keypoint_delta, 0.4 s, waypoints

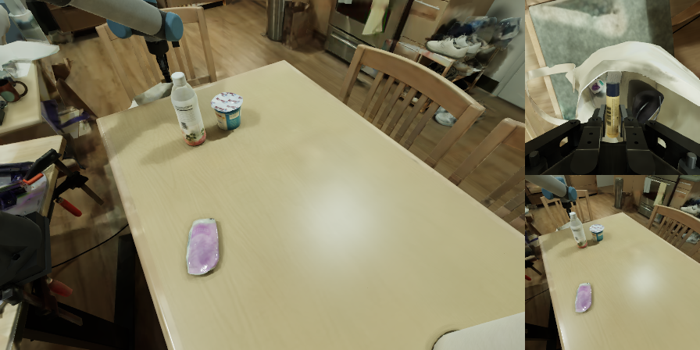R -394 562 978, 0 100 0, 32 0 -95, 15. Camera 530, 0 78 63, 100 0 0

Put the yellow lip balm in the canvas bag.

R500500499493500520507500479
